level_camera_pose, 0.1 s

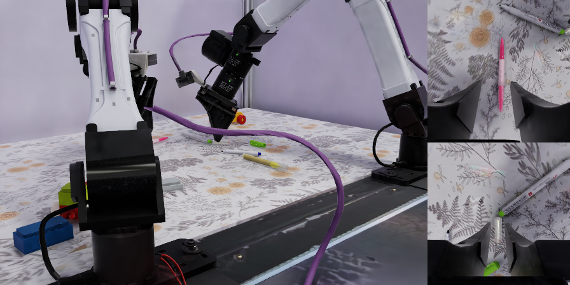R 5 232 1032, -49 87 0, 4 2 100, 23. L -170 202 1013, 41 60 69, 87 -2 -50, 43. Camera 258, 0 24 97, 100 0 0
R501558508451587500504502600023 L458550503541560569587498450043

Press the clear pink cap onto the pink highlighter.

R502560509452588501505502600023 L458551503541560569586499450044
